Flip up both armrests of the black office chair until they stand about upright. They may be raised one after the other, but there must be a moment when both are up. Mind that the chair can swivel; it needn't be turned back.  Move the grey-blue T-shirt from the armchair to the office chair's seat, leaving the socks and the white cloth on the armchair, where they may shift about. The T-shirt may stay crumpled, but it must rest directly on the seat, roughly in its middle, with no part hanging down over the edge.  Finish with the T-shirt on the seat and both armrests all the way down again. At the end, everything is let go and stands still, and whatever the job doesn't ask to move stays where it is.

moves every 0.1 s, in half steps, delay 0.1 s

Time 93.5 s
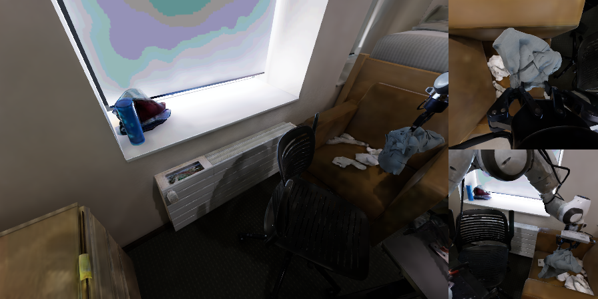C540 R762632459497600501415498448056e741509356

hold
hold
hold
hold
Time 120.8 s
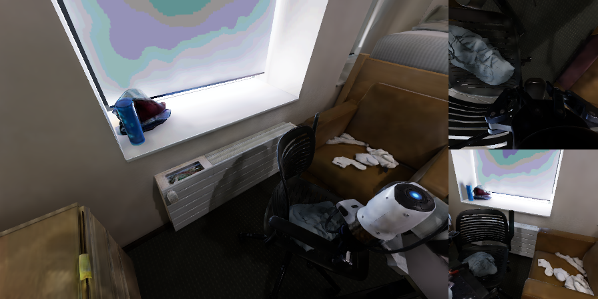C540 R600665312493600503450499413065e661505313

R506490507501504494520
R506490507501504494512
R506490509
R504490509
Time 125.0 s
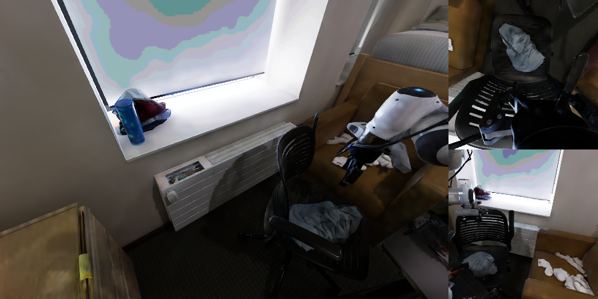C540 R618628366494600504448500414089e696483323

R504474589
R501478576
R502478580
R501480582500500502500
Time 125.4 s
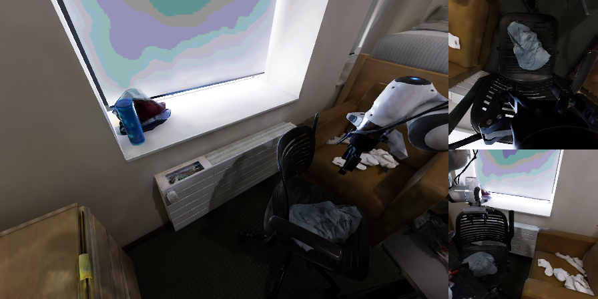C540 R621625377493600505448501414089e698483325

R503478592
R500484578
R501486584
R500488588499500504500
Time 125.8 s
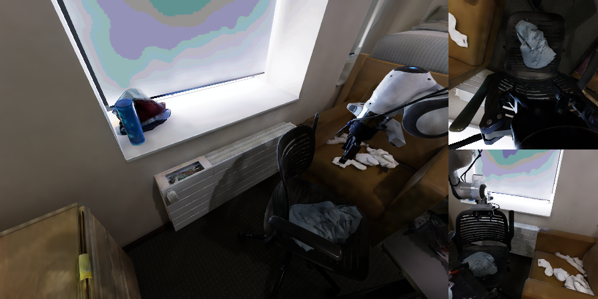C540 R624621388493600506448502414089e701483327

R500488598
R497494585
R500496588
R499496593
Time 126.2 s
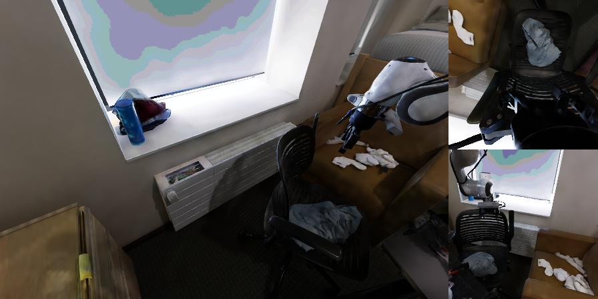C540 R628617399492599507449502414089e702484329

R503492602
R500494590
R501494594
R502496598
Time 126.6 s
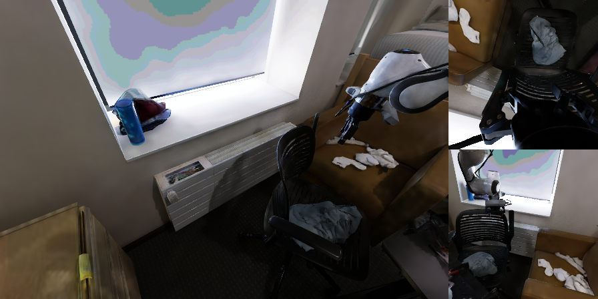C540 R630614410492599506449501414089e704486333

R504494606
R501498592
R502498596499502504500
R503498600
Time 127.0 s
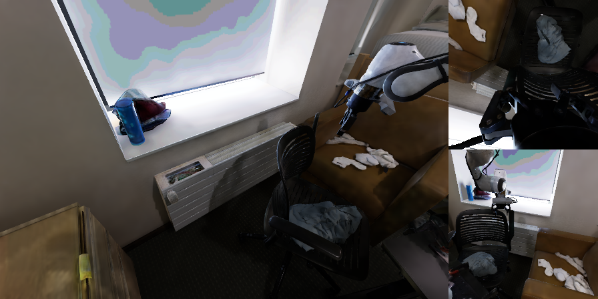C540 R633611421492599506449501414089e705489337

R505494608
R501498594
R483502596
R468504600
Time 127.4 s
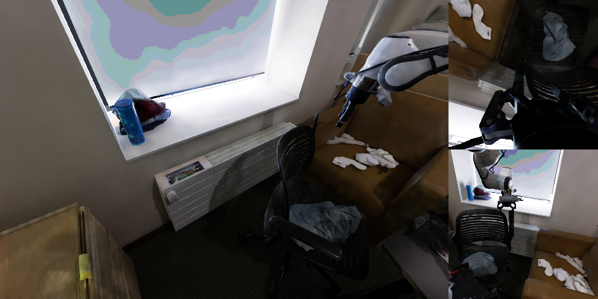C540 R636608432491599507449501414089e705492342

R457506605
R458510594
R451516581
R448522568
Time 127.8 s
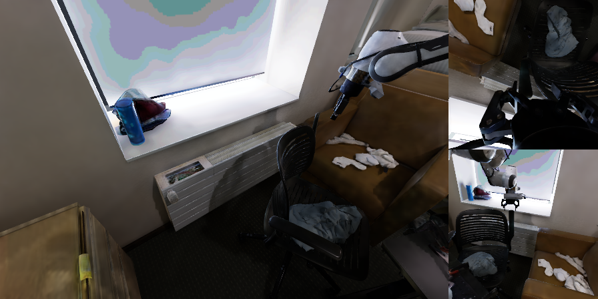C540 R632606443489599506448499414089e703498347

R446522560
R451522555
R460522550
R470522548
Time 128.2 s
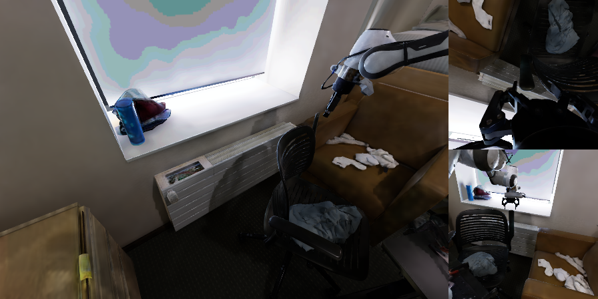C540 R625606447488599504449498414089e700504351

R477522544503504497500
R481520541503504495500
R482520539503504495500
R480520539503504495500
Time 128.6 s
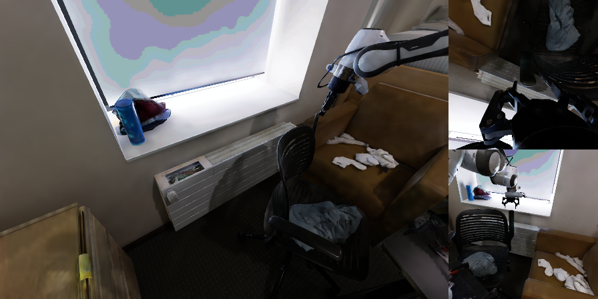C540 R622606450487599504449497414089e698508353

R484522537505504495500
R489522533505504495500
R494524528504504493500
R498522525504504493500
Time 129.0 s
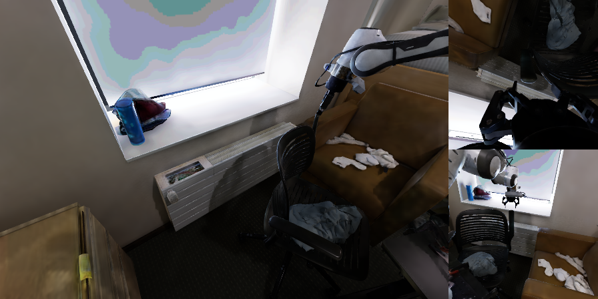C540 R620606451487599504449497414089e696511354

R500520525504504493500
R502520524504504493500
R499518523503504495500
R498510519503504497500
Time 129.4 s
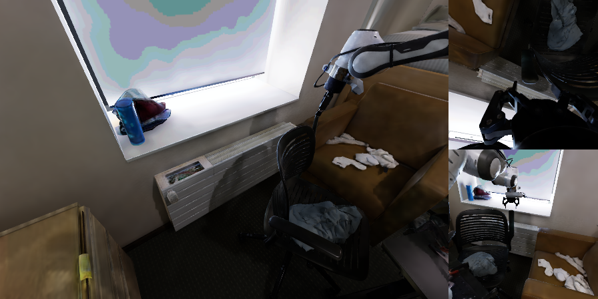C540 R620608452489599505450499414089e695512355

R497502513
R500496508
R500492502
R501494498
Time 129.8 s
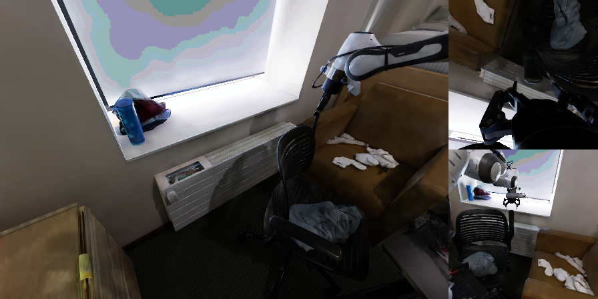C540 R619609455490599506448500414089e694515356

R501496496
R503498495
R503500495
R503500495
R503500495
R503500495
R503500495
R503500495
R503500495
R503520495
R503538495
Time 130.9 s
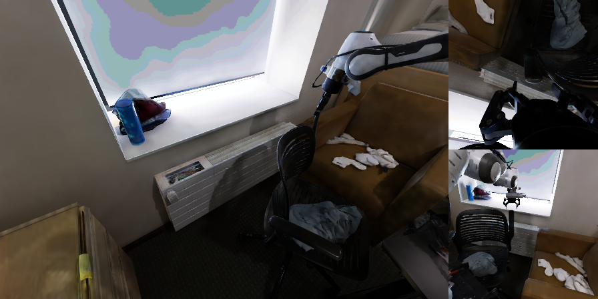C540 R620609455490599506448500415089e694515356

R503548497500498502500
R499552502
R494544510505498505500
R493534514505498505500
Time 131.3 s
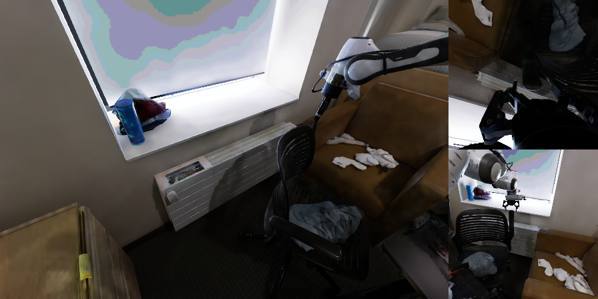C540 R621614452491600504448499414089e694515356

R493522516505500505460
R493512516505500505460
R491508516505500505460
R491508516505498505460
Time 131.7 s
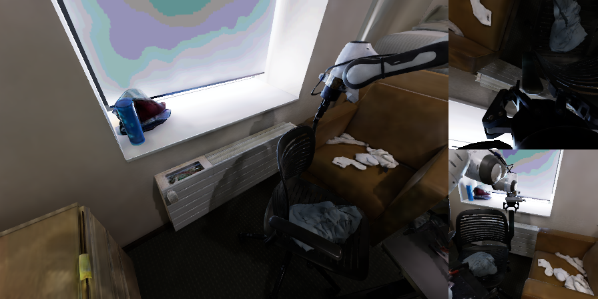C540 R621617452491600504448499414071e694516356

R491508514505498505460
R491508512503500505460
R489510507503498503460
R489510507503498503460
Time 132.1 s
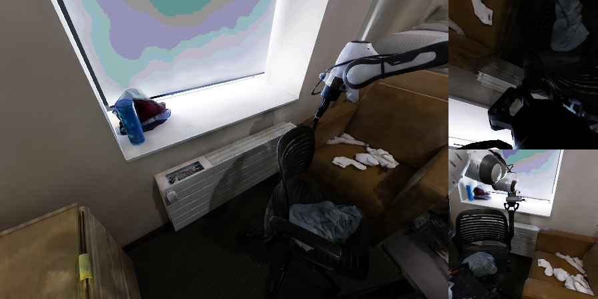C540 R621617453491599506448500414050e694516356

R489510507501498504460
R491510506
R495508505
R497508503
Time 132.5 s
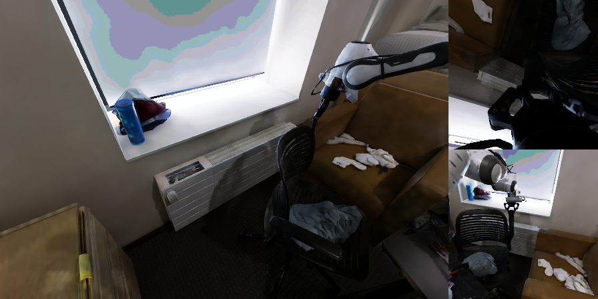C540 R620617454490599507449501414050e694516357

R499508502
R510500483505496513490
R524492464514492525490
R548492450516488535490
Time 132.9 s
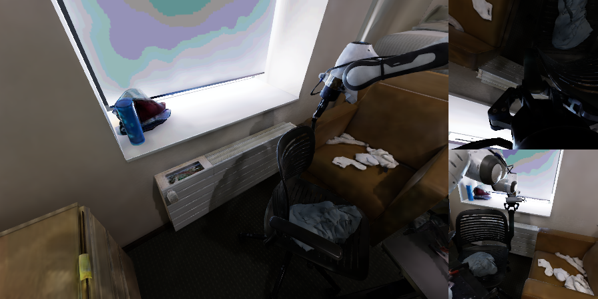C540 R619617455486599510449501414050e696515357

R577492433517486537490
R594496420514490536490
R607504413514492534490
R611514411508492519490
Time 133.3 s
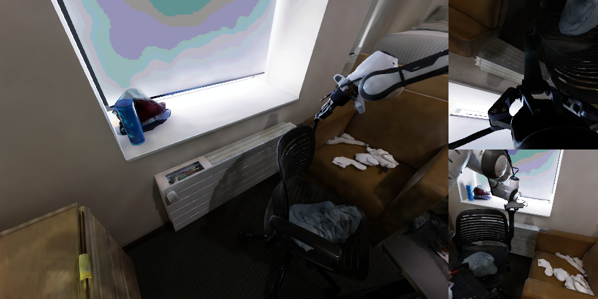C540 R622616453462590521452501412050e708507356

R610524409501494506490
R607536411495492495490
R603544412492492492490
R604556410486494483490
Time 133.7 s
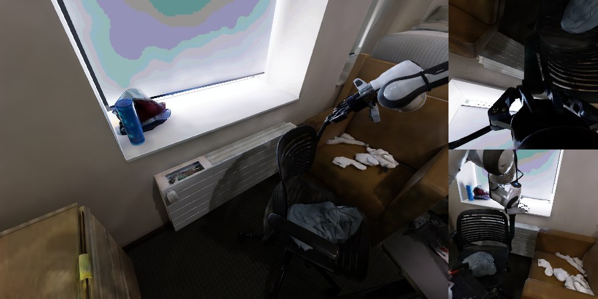C540 R634616447453584528452502412050e721501353

R610568409482496477490
R614582410477500471490
R594576420480500474490
R597586422475504471490
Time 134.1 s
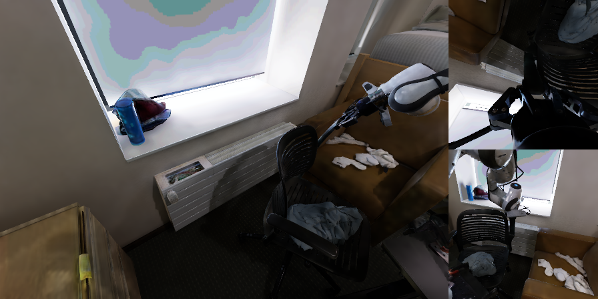C540 R643618441458587527452504412050e723498350

R585582433475506473490
R585594433470508470490
R585602435470510468490
R579596441470510470490
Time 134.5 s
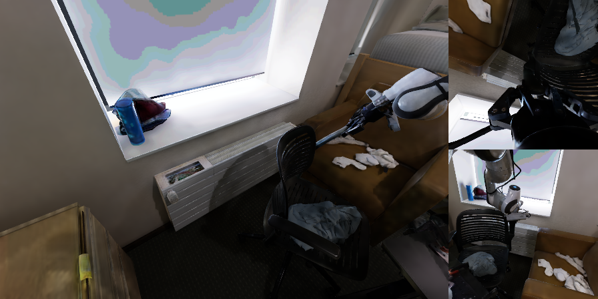C540 R653628434469593521452504413051e720495348

R569594445472508469490
R560592451472506469490
R550584458475506471490
R543588463475506471490
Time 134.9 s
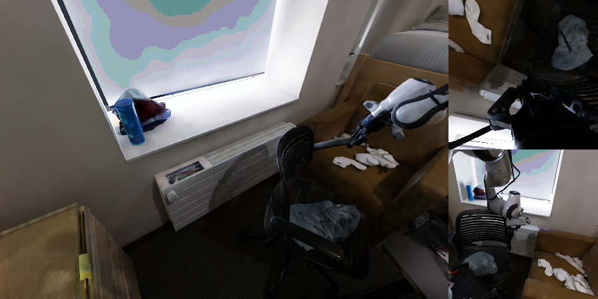C540 R663640429481597514450502413050e715498349

R534584468477504472490
R526576471480504476490
R519570477484504483490
R512562481487504489490
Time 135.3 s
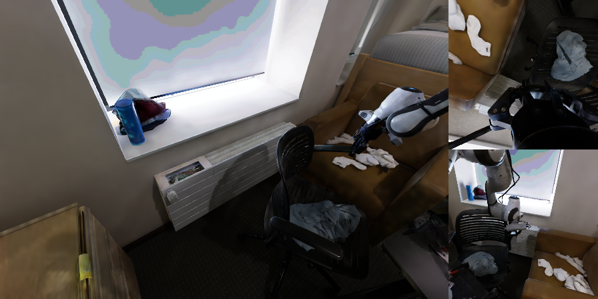C540 R668651426490599508450502413050e711502352

R507554484489504490490
R503546487492504492490
R499538488492504494490
R496526491495504495490
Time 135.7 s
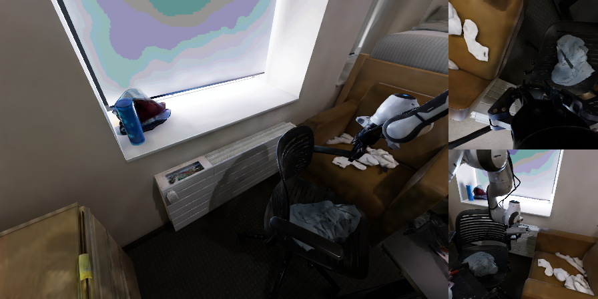C540 R670657424492600506450501413050e710505355

R494516491495504495490
R496502491495504495514
R496488491495504495512
R496488491495504495539
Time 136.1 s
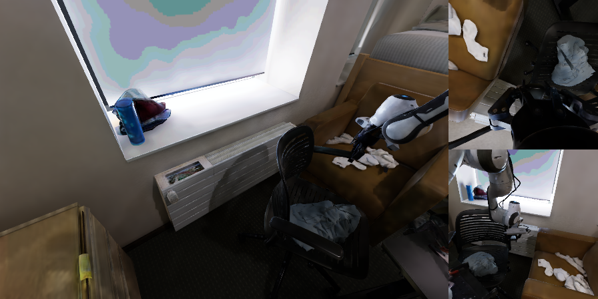C540 R669657424492600506450501413053e710506355

R498488492495504495532
R503488495495504495524
R507488496495504495515
R508488498495502495506
